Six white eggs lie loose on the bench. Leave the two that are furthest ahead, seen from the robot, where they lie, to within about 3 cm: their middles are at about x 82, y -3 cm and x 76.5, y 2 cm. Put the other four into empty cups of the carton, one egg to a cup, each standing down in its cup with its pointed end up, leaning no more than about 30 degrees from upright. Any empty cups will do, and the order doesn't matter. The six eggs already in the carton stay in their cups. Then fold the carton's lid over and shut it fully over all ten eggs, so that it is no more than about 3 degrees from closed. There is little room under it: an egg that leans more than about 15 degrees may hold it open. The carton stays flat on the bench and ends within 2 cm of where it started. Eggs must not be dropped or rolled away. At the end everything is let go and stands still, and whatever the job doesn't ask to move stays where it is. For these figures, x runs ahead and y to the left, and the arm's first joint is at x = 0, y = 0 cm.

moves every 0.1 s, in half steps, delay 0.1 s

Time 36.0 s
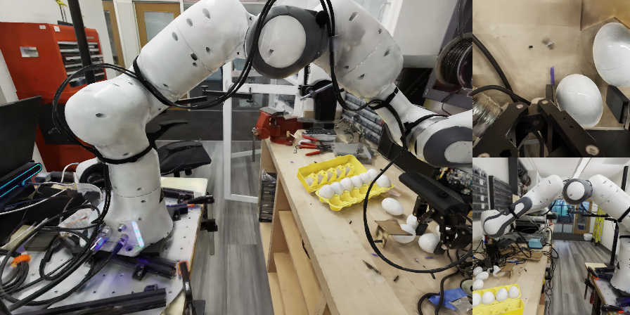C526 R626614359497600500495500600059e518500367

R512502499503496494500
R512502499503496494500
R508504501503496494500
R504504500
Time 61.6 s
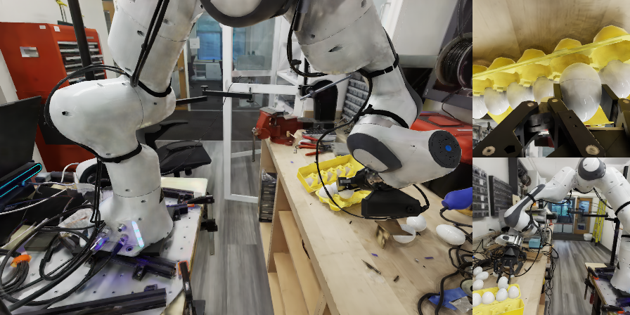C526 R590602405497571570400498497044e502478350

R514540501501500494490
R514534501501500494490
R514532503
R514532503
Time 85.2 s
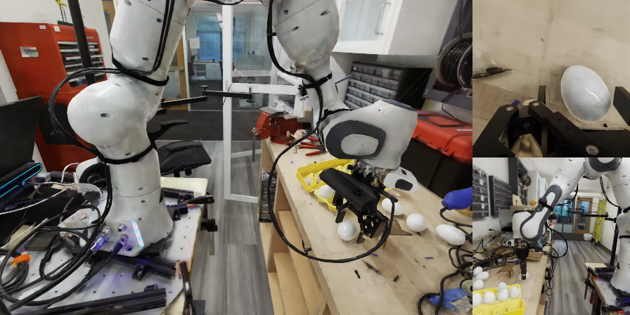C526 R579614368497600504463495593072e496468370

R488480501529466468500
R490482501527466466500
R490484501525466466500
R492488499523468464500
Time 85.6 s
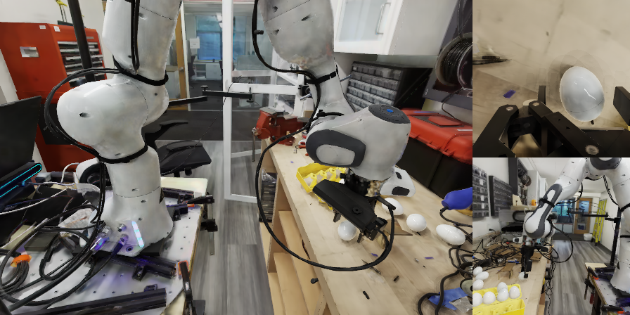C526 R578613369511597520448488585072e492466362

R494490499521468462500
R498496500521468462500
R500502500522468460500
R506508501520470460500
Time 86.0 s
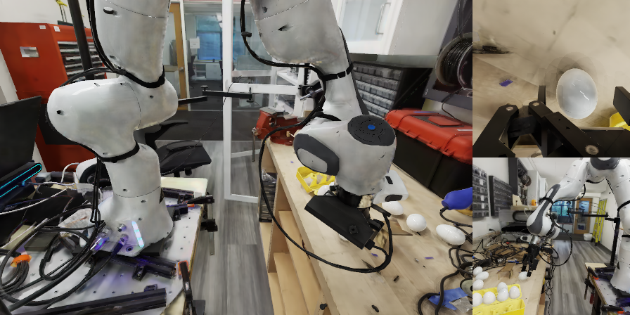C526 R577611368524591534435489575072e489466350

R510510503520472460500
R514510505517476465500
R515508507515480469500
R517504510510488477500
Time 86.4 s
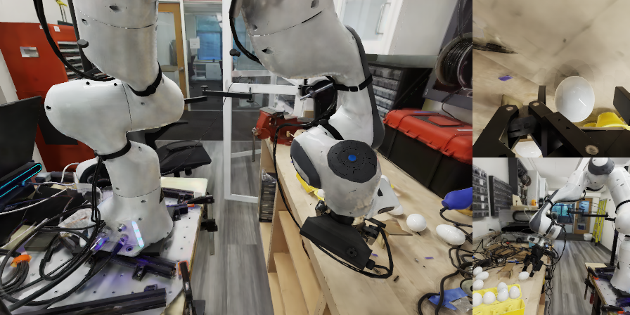C526 R575612367534583545425496566072e486470334

R519500512507492485500
R519498514505496490500
R519496512503496494500
R521492508503498494500
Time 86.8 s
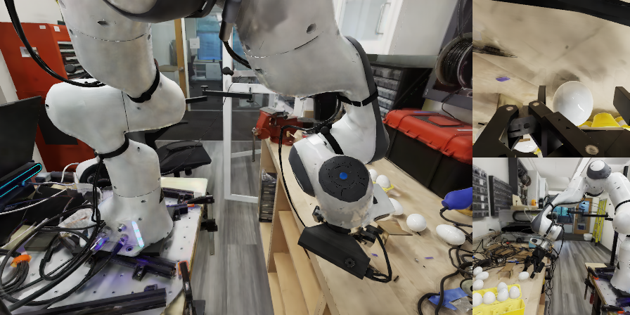C526 R575613368537579549422498563072e484475326

R520492506501498494500
R518494504
R512498503
R506502501
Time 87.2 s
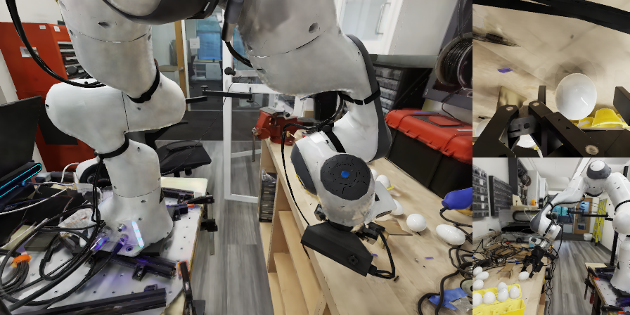C526 R577612369538578549422499562072e484475326

R502504500
hold
hold
hold
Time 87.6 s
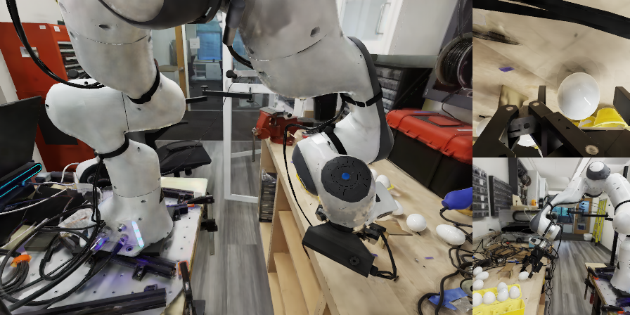C526 R578613369539578549422500562072e485476325

hold
hold
R500500500500500500460
R500500500500500500460
R500500500500500500462
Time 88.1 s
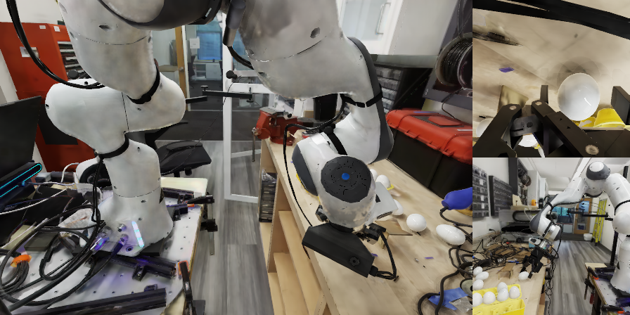C526 R578613369539578549422500562063e485476325

R500500500500500500472
R500500500500500500483
R500500500500500500487
R500500500500500500487
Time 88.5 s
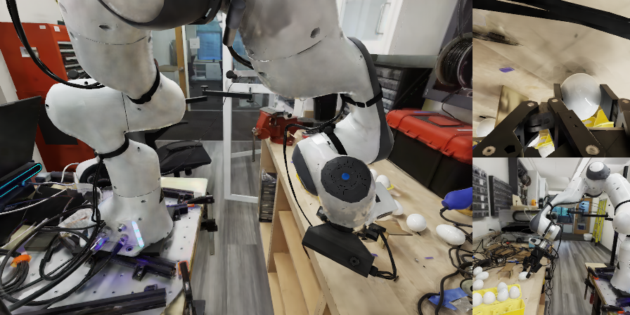C526 R578613369539578549422500562044e485476325

R500500500500500500487
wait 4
R498484500
R498468502
R499436512504500504490
R498406520507502509490
R500388542518504522490
R501384558523504532490
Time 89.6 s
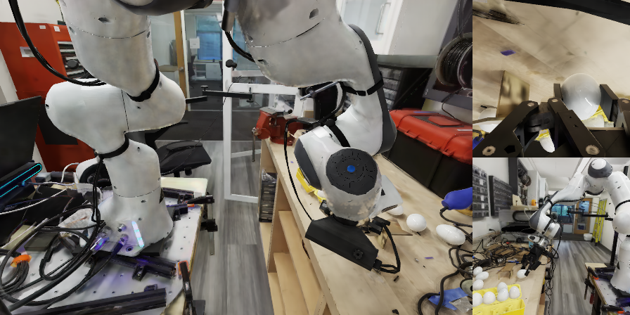C526 R580606371539576552422497563044e483472329

R508406571527504540490
R516430572526504544490
R511458553519504536490
R518476550519504536490
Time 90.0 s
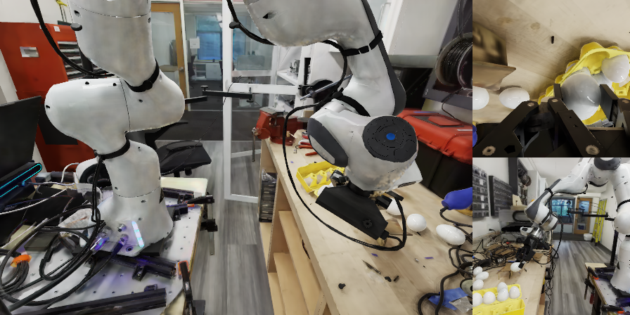C526 R585592383528573562426474563044e482465340

R522486548521504536490
R517492534527536561490
R510500519531566583490
R500506504531590599490
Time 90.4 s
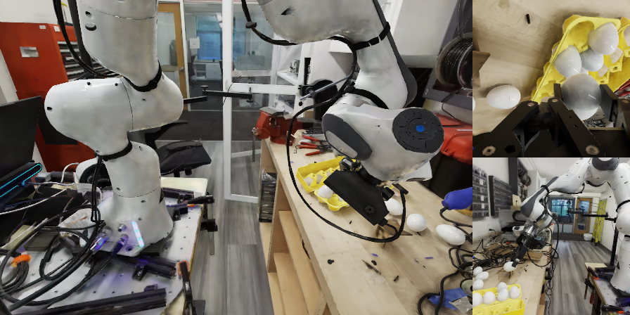C526 R588589389522571567439456566044e485466343

R492506497531600607490
R490500497532606611490
R488496499532608611490
R488490499532610613490
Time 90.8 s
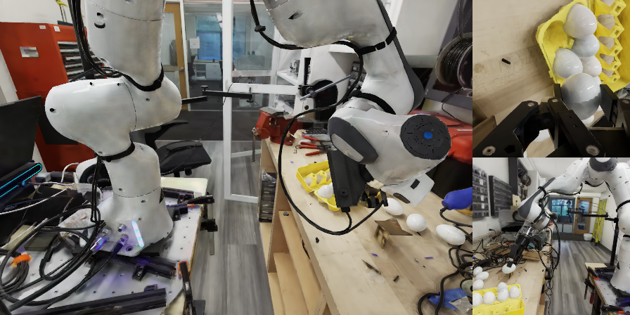C526 R589591390520570568506430571044e488467345

R486488499530610613490
R484486497530610613490
R484486497530610615490
R502484520528580595490
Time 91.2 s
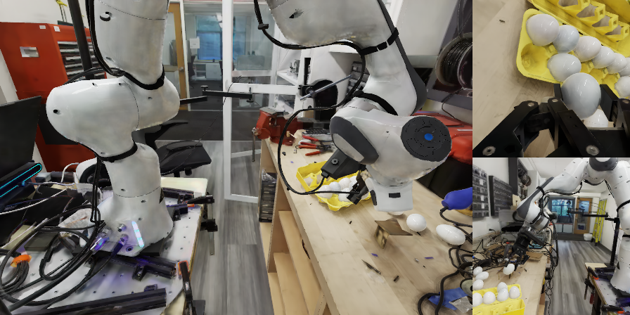C526 R589592390520570568579448531043e490466349

R522484544528548575490
R520488542522524548490
R534502547521512540490
R540516548521506540490
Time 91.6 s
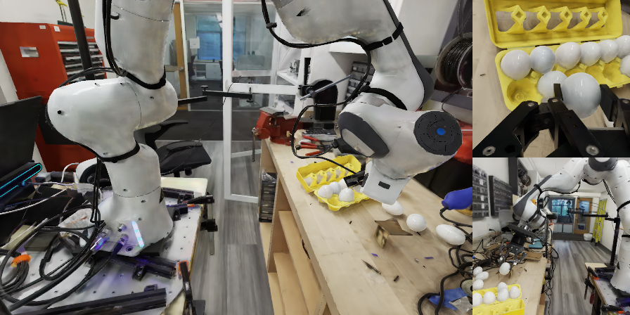C526 R593588396517568572594468508043e492468351

R550520553521504540490
R557528555520502542490
R560534553521500540490
R556536547517500538490
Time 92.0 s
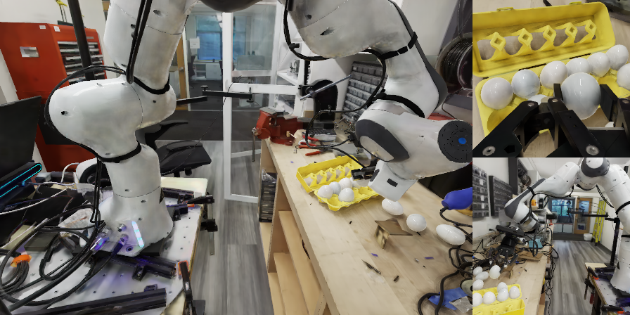C526 R600589405510562578598481503043e500475351

R549536536515500533490
R530530521510498525490
R521528512506498521490
R511528507502498518490
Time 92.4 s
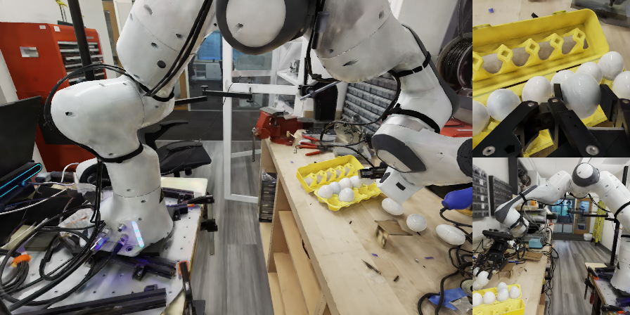C526 R608593412505557582600491501043e508486351

R508526505503498516490
R504526504501496516490
R500526502501496516490
R498524500499496516490
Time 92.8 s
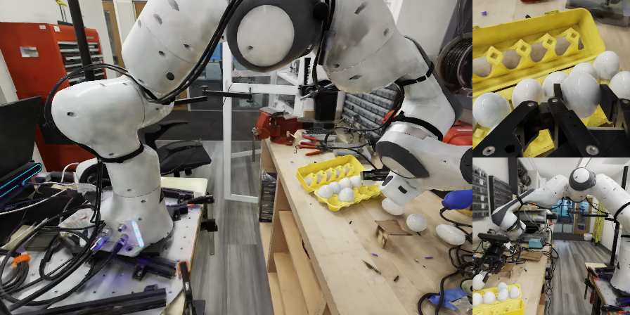C526 R612595414504555584600493500043e511490351

R498524500499496514490
R496522500499496514490
R494520497499496514490
R490516495499496514490
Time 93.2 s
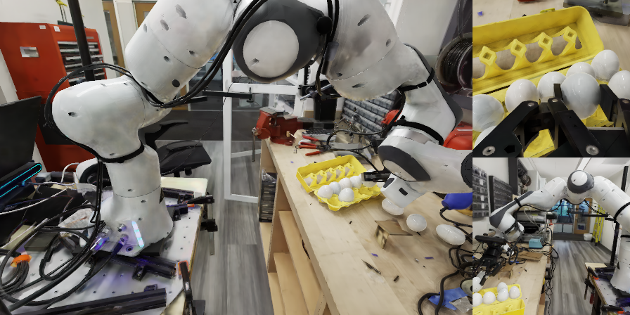C526 R613597416503554584600495500043e513494352

R487514491499496514490
R485510489497496512490
R483510488497496512490
R487508491497496510490
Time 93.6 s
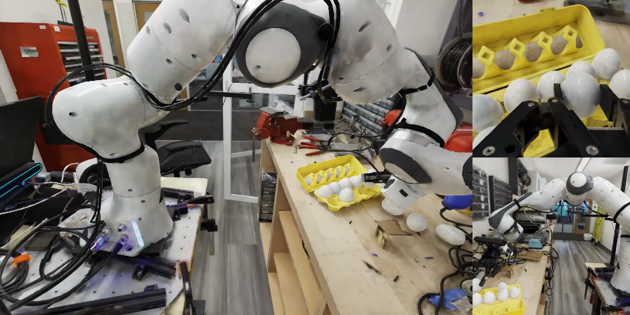C526 R613598416501554584600497501043e514495352

R492504495499498508490
R496504500
hold
hold
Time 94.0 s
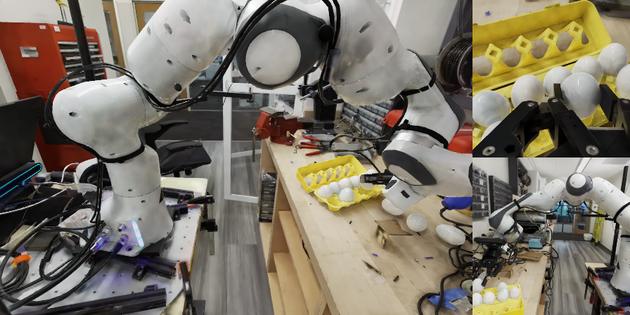C526 R612599415498555584600501502043e514496352

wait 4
R500504498
R502510498
R502516498
R504520500498500498490
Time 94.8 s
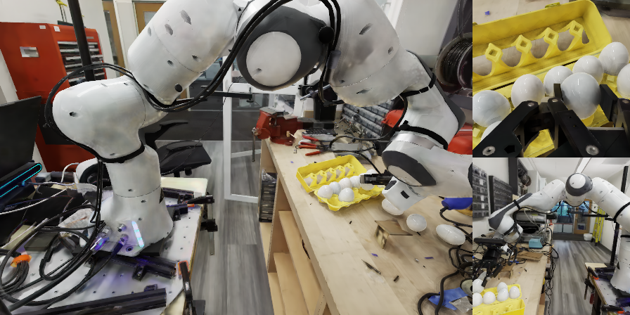C526 R612600415498555584600501502043e515497352

R504522500
R504520502
R506520501
R506522501
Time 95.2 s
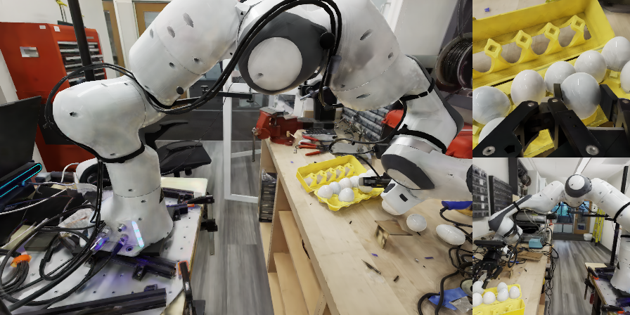C526 R612602415497555584600502502043e515498352

R508524499
R508526499
R508526501499500494490
R508526501499500494490
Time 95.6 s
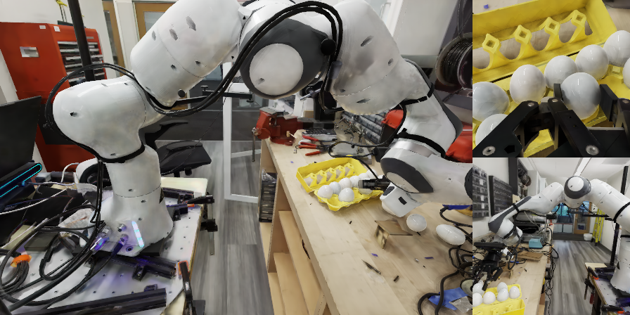C526 R612604415497555584600503502043e516499352

R508520501499500494490
R508516501499500494490
R508510501499500494490
R508508501499502494490
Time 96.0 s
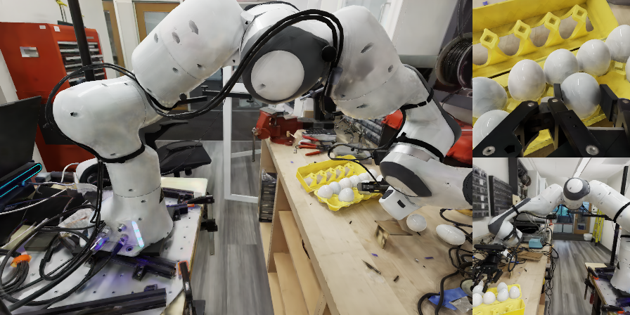C526 R612607415497554584600503502043e516501352

R506506499499502494490
R506506499499502494490
R506506501499500494490
R502504502
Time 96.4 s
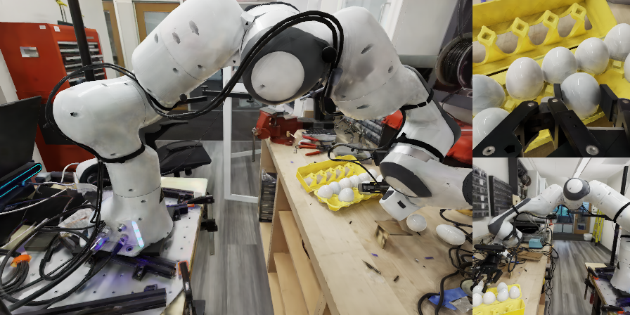C526 R612607415498555583600501502043e517501352

hold
hold
hold
hold
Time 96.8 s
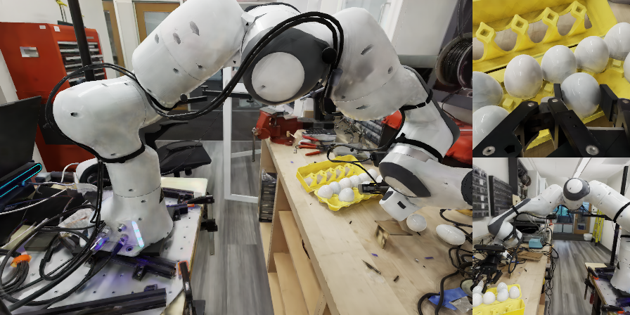C526 R613608415498555583600500503043e517501352

R500498500500502500514
R500498502500502500511
R498498502502502500511
R498496502
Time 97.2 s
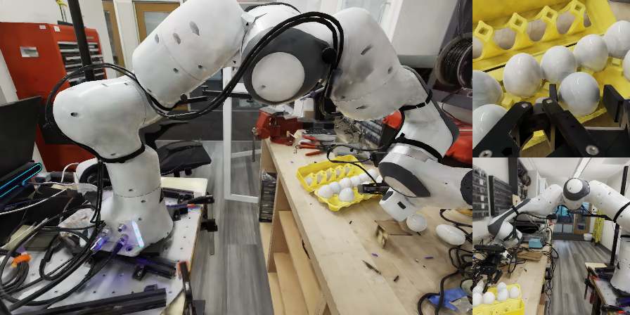C526 R613608415499556583600499502053e517501352

R498496502
R498496500
R498496500
R498496500
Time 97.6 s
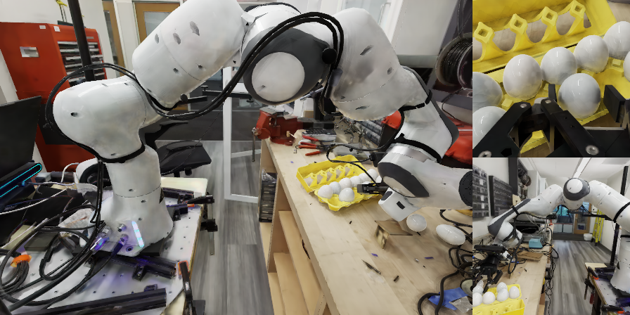C526 R613608415499555583600500501054e517501352

R498496498
R498496498
R498496498
R499486494498498500500
R499476490496496498500
R502460476488490495500
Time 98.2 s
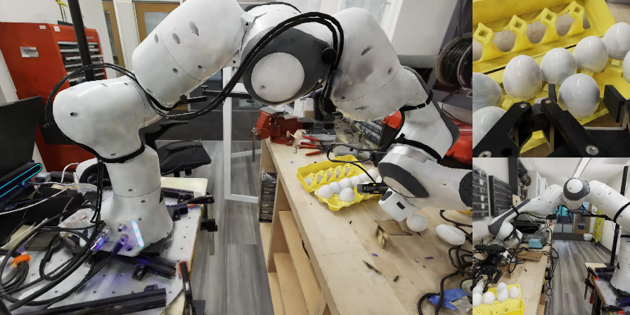C526 R613607415499555584600499501054e516501352

R503446462483486492500
R507444446475478490500
R510448435469472489500
R514464429465466491505
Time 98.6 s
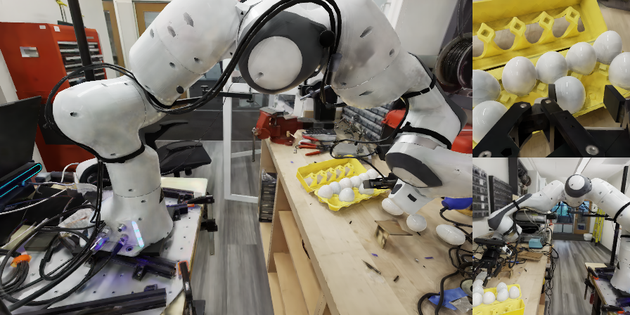C526 R615601411499560580600493506054e515497352

R520480433464466493505
R518494453472474496500
R519508462474476498500
R519516466476476500500
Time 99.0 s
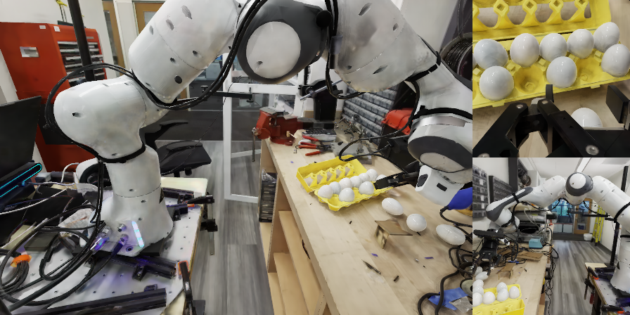C526 R617595402493570571597489521059e515495354

R521522466476476500500
R521522472480482500500
R520526478484484501500
R518530479486486501500
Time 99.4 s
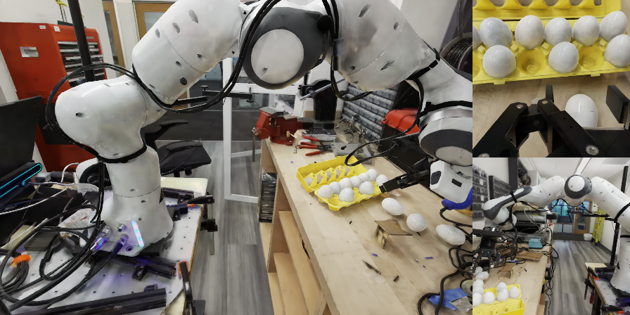C526 R619596398489576564595489530059e516498356

R516530481486486501500
R516532481486486501500
R514530481486486501500
R513526485488488503500
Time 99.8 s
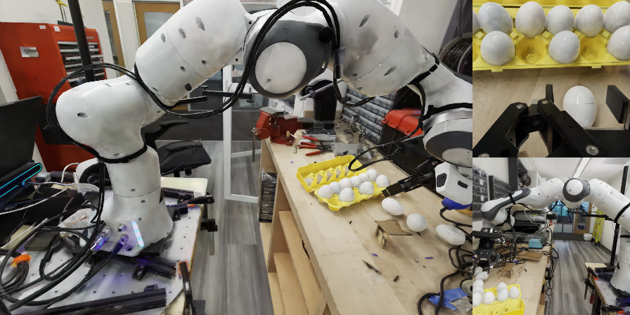C526 R621598397487578561593489534059e518502357

R509520487488490503500
R507516489490492503500
R505514488490494503500
R503512490492494503500
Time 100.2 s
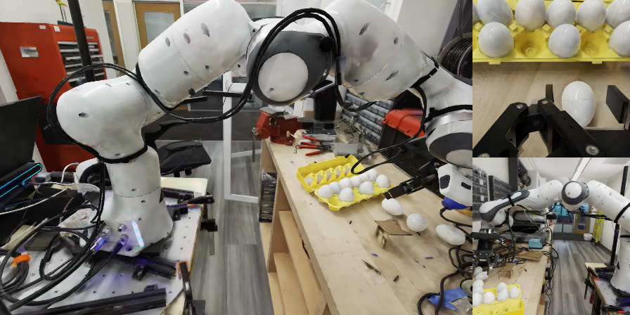C526 R622600396486579559592489537059e519505358

R501512490492494503500
R505510492494496501500
R508502495
R510496495
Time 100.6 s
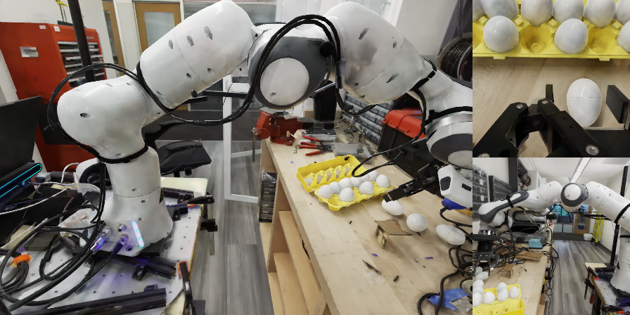C526 R621602396483581557591491540059e520506359

R506494497
R504494498
hold
hold
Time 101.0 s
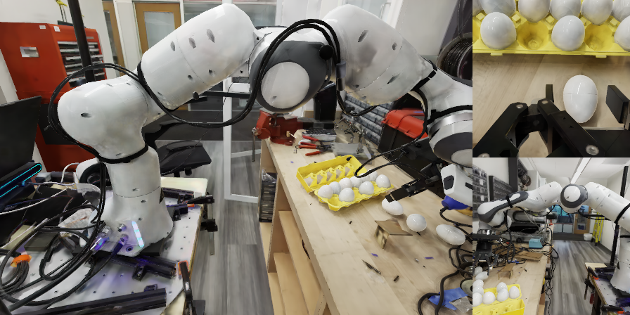C526 R623601395484581556591491540059e520508359

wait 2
R502516500
R508532501
R508530501
R512536501
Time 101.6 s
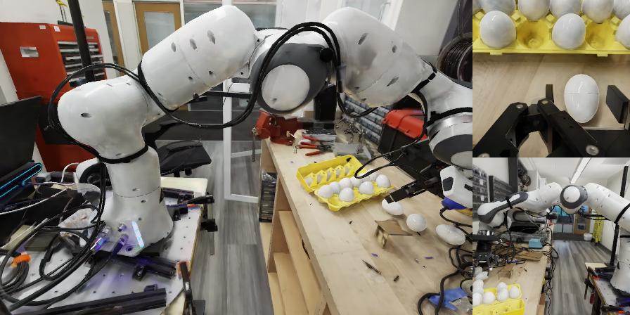C526 R623603395483581556591492540059e520509359

R516534501
R518530502
R516526501
R512518501
